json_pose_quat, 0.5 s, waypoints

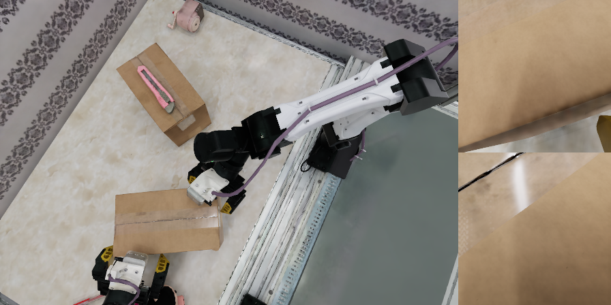R 234 17 150, 11 74 -66, 98 -18 -5, 80. L 316 207 165, 29 -67 -68, -96 -23 -18, 92. Camera 171 6 767, 11 -17 -98, -89 -46 -2
{"right": {"position": [0.234, 0.017, 0.150], "rotation": [0.280, -0.708, -0.574, -0.303], "gripper": 0.080}, "left": {"position": [0.316, 0.207, 0.165], "rotation": [0.176, 0.695, -0.597, 0.360], "gripper": 0.092}}

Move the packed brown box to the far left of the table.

{"right": {"position": [0.294, 0.069, 0.186], "rotation": [0.314, -0.646, -0.579, -0.386]}, "left": {"position": [0.340, 0.232, 0.163], "rotation": [0.220, 0.700, -0.583, 0.349], "gripper": 0.093}}
